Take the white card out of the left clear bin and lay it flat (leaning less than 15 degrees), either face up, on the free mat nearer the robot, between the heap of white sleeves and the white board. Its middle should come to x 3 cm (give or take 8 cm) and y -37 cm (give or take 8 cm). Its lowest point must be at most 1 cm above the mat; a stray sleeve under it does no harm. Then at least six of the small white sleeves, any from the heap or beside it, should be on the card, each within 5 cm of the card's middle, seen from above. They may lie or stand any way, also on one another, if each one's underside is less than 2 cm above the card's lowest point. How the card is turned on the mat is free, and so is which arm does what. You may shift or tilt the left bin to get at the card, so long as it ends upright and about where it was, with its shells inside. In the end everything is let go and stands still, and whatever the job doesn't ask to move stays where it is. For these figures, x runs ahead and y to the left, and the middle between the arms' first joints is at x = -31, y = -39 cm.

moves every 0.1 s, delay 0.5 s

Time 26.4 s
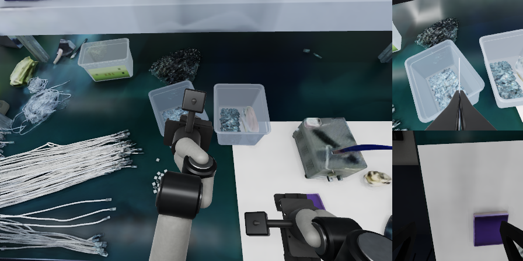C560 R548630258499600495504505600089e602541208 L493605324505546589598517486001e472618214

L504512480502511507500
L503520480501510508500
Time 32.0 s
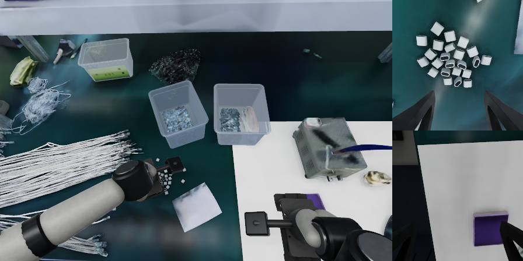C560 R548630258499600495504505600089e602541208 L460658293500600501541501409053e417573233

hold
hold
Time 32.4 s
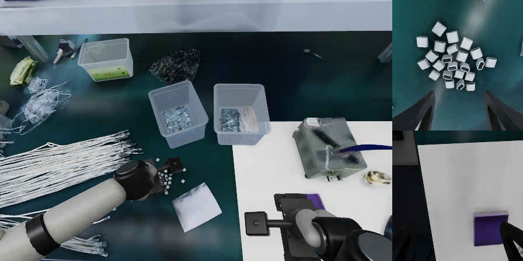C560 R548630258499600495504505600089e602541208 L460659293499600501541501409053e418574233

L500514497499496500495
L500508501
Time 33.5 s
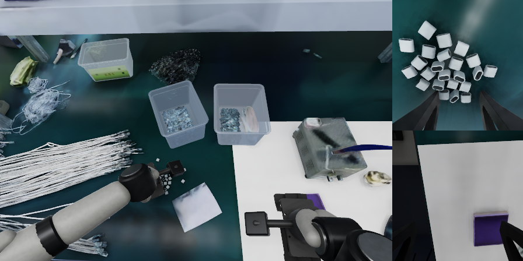C560 R548630258499600495504505600089e602541208 L460665291500600499544499410042e419578233

L500500499500500500492
L500500500500500500492
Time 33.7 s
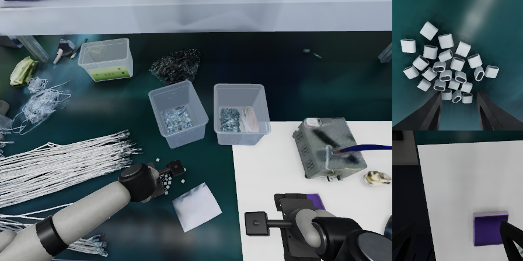C560 R548630258499600495504505600089e602541208 L460665292500600500544500410036e419578233

L500500499500500500495
L500500499500500500495
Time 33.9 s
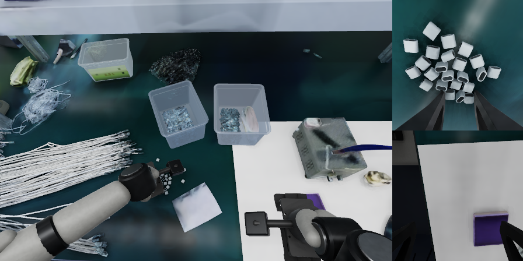C560 R548630258499600495504505600089e602541208 L460665292499600500544500410029e419578233

L500497500500500500506
L500494500
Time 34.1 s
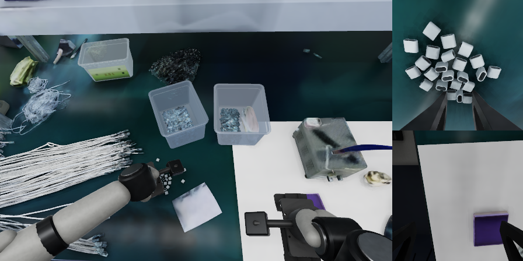C560 R548630258499600495504505600089e602541208 L460665292499600500544500410026e419578233

L501484501
L502477501
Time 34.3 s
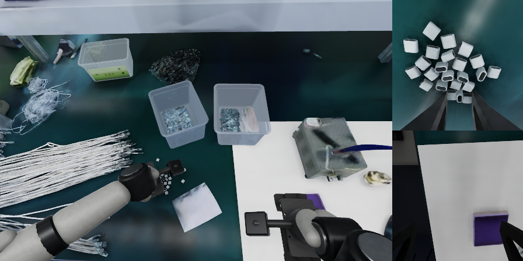C560 R548630258499600495504505600089e602541208 L460665292499600500544500410026e419578233

L499482502
L499493501
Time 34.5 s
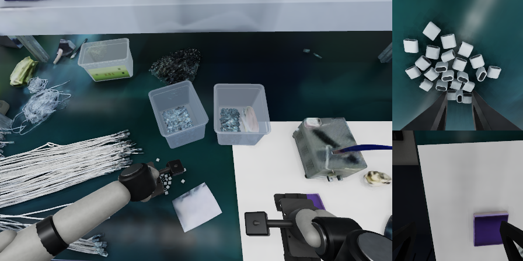C560 R548630258499600495504505600089e602541208 L460665292499600500544500410026e419578233

L499499498
L500500498
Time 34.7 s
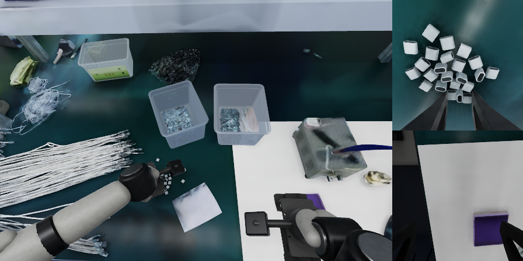C560 R548630258499600495504505600089e602541208 L461664292500600500544500410026e419577233

L500500498
L500500498
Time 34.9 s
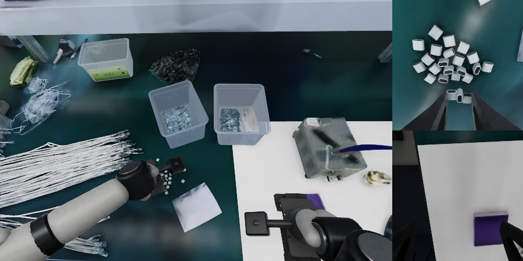C560 R548630258499600495504505600089e602541208 L461659293500600501544501410026e418576233

hold
hold
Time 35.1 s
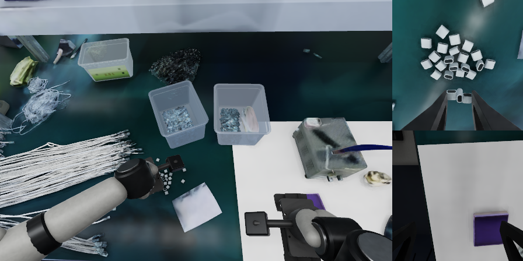C560 R548630258499600495504505600089e602541208 L461658293500600501544501410026e418575233

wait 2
L511498496500505500500
L522496492500509500500
L532494491500513499500
L535492496502515500500
L532492497502513500500
L533494496502513499500
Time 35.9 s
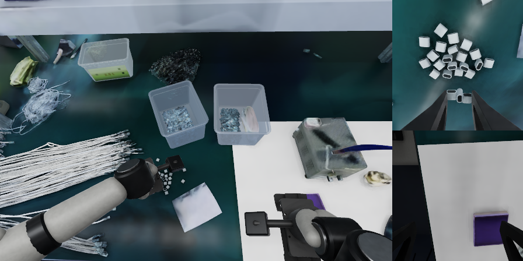C560 R548630258499600495504505600089e602541208 L461658292500600500543500410026e418574233

L534496496502513499500
L534498494501513499500
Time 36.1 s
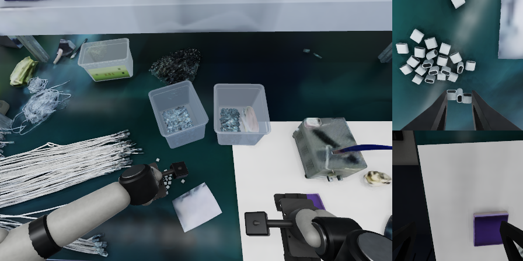C560 R548630258499600495504505600089e602541208 L465659289499600498537498407026e419573234

L536500494501513499500
L535503495502513500500
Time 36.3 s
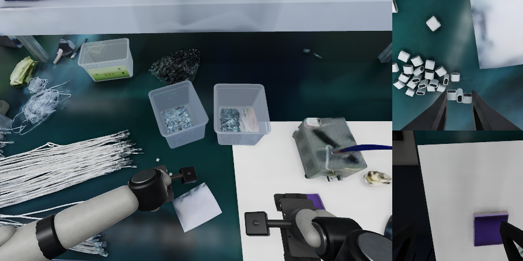C560 R548630258499600495504505600089e602541208 L471658286499600498529498404026e420572235

L536505494502513500500
L531507495501511500500
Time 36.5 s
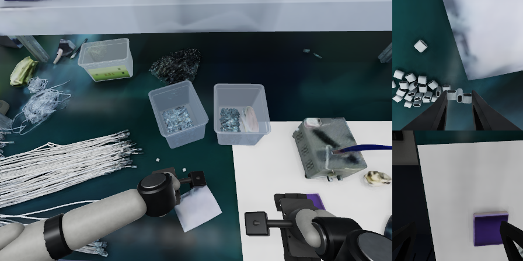C560 R548630258499600495504505600089e602541208 L476657285499600499521499402026e422572237

L527508497501509499500
L516511501502505500500
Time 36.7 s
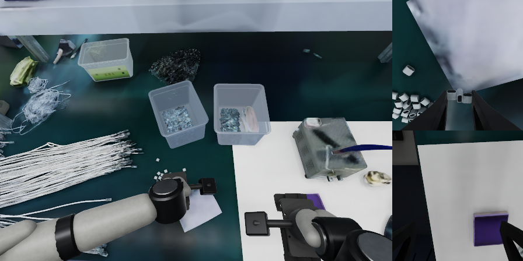C560 R548630258499600495504505600089e602541208 L483657282500600498512498401026e425572239

L507514502
L502511502
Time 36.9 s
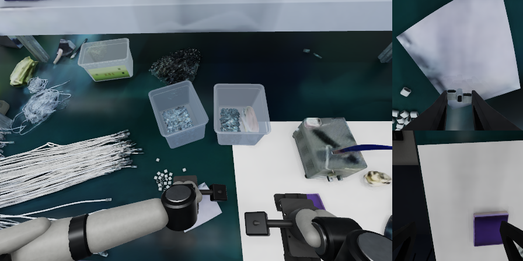C560 R548630258499600495504505600089e602541208 L490658280500600499503499400026e429573241

L501505502
L502500504502501499514
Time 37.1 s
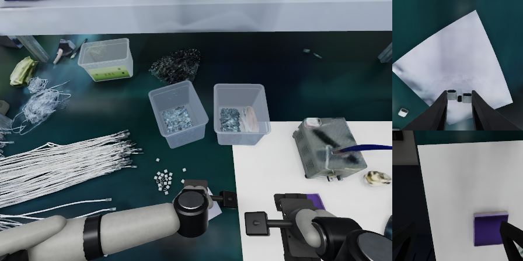C560 R548630258499600495504505600089e602541208 L496660278500600498496498400026e432574242

L501499505502501499513
L501500505502501500508
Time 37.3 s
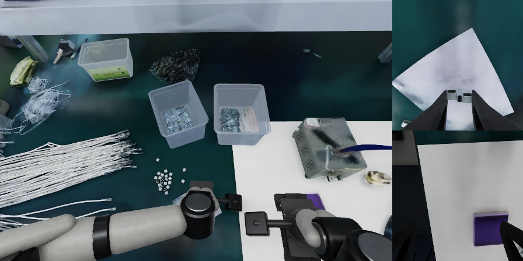C560 R548630258499600495504505600089e602541208 L499662278500600499493499400026e434575243

L501500503
L500500502
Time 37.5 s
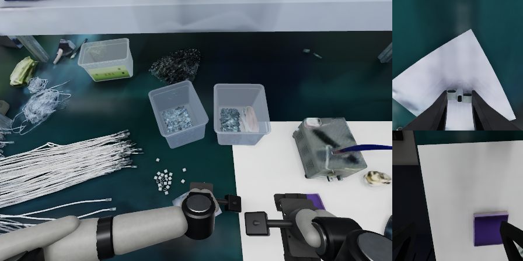C560 R548630258499600495504505600089e602541208 L499664277499600498493498400026e435576242

hold
L498488502500502500500
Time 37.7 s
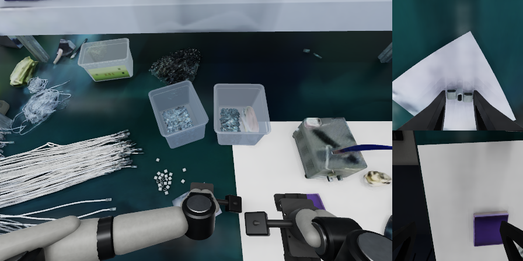C560 R548630258499600495504505600089e602541208 L499664277500600499492499400034e435576242

L497476503500505500500
L487475510500510499539
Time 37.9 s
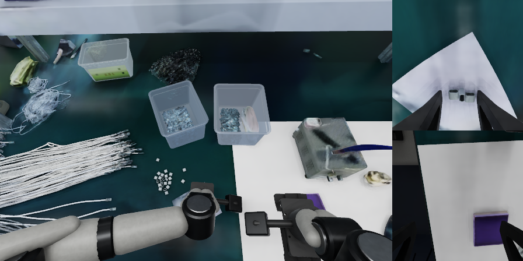C560 R548630258499600495504505600089e602541208 L499664278500600499492499400038e435576242

L474483516499512500539
L470491513499509502524
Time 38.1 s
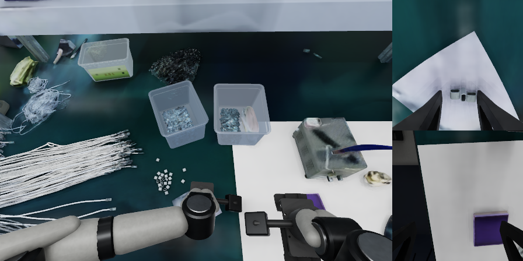C560 R548630258499600495504505600089e602541208 L499664278500600500492500400038e435576242

L470495515500508502505
L469499517499511501500
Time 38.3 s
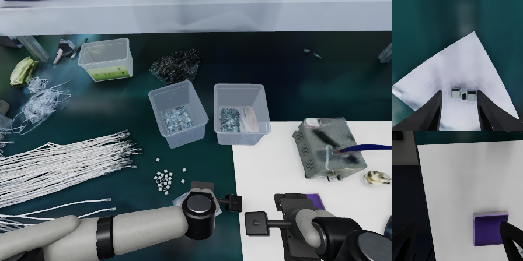C560 R548630258499600495504505600089e602541208 L499661278500600500490500401038e434574243

L468500517499510501500
L464499520500509502500
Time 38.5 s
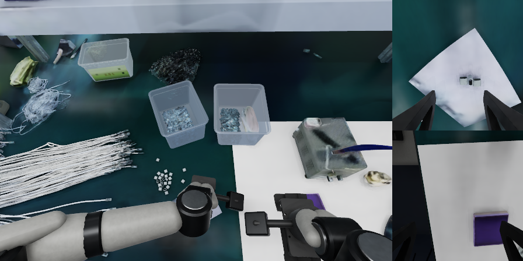C560 R548630258499600495504505600089e602541208 L498656281502600501481501402061e432569243

L467499520500511501500
L469497521500510501500
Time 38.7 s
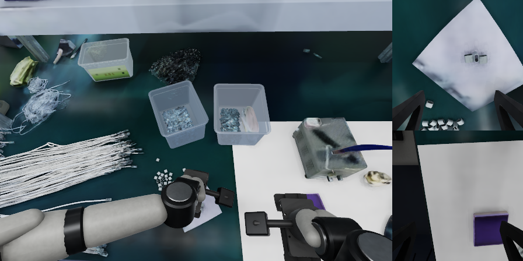C560 R548630258499600495504505600089e602541208 L493655284502600500475501403075e428564242

L469497520500508501500
L474498517500508501500
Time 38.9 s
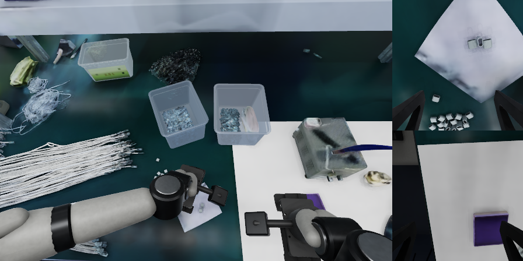C560 R548630258499600495504505600089e602541208 L488655287502600500466500406075e426562241

L477499515500507501500
L481499512500505500500
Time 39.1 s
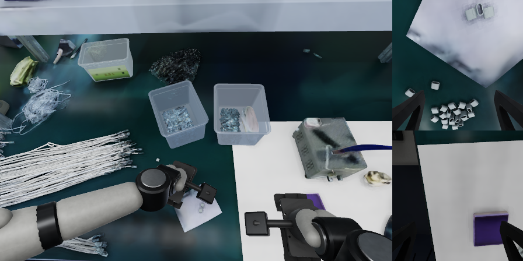C560 R548630258499600495504505600089e602541208 L482656290501600499458500409075e424560240

L487498509500503500500
L491503505
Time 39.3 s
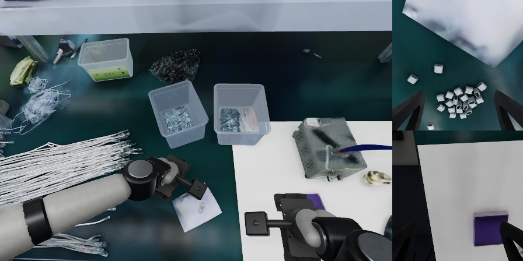C560 R548630258499600495504505600089e602541208 L476656295501600499451500413075e423558239

L495507503
L497508502500501500500
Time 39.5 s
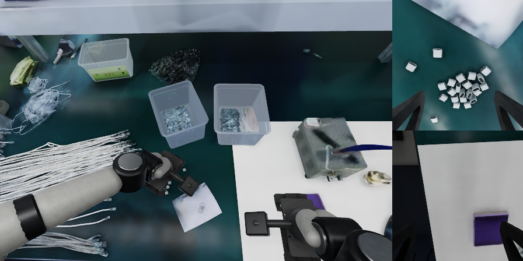C560 R548630258499600495504505600089e602541208 L472656298501600499446500416075e422558239

L498507501
L501504503
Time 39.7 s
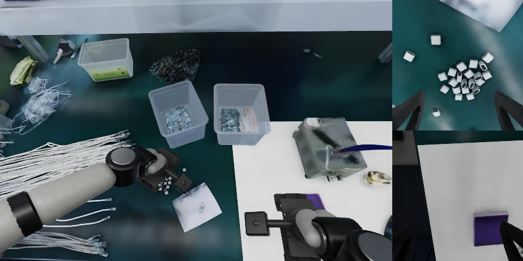C560 R548630258499600495504505600089e602541208 L469655300501600500443500418075e422557239

L501504504
L500504503
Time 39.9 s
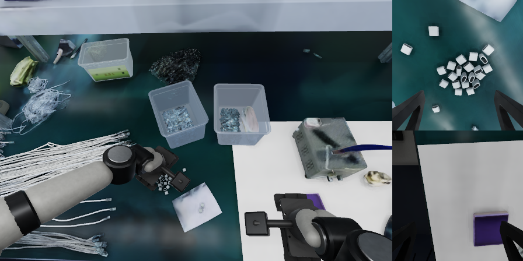C560 R548630258499600495504505600089e602541208 L467656301500600500443500418075e421557239

L500505502
L500503502
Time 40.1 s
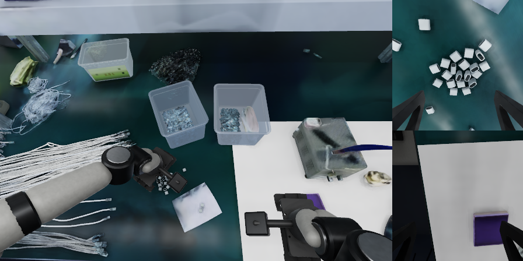C560 R548630258499600495504505600089e602541208 L465658301499600499442499418075e421558239

L501500503
L501498503
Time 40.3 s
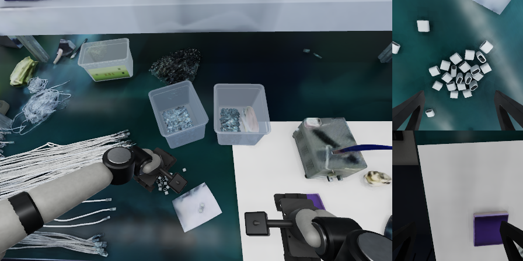C560 R548630258499600495504505600089e602541208 L465659301499600499442499419075e422559239

L501498503
L501499502
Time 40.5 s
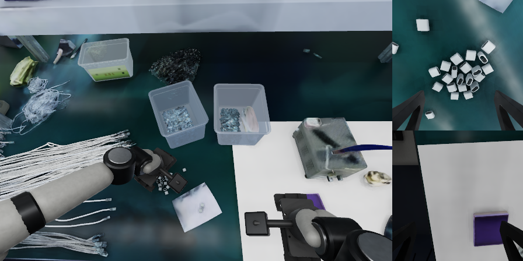C560 R548630258499600495504505600089e602541208 L465660301499600499442499419075e422560239

L500499502
hold
